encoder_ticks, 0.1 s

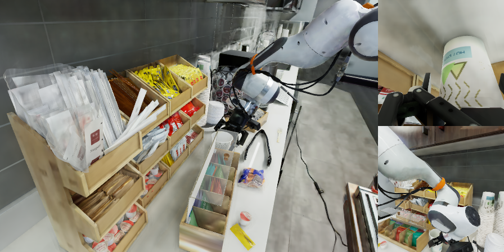R joints -3 35 -22 -108 65 118 -136, 610 -108 55, 24 61 -76, -93 37 0, 88. Camera 376 625 559, 42 -77 -48, -87 -50 5
2014,2443,1793,817,2785,3386,503,88

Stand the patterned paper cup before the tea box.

2013,2438,1794,812,2785,3386,503,87
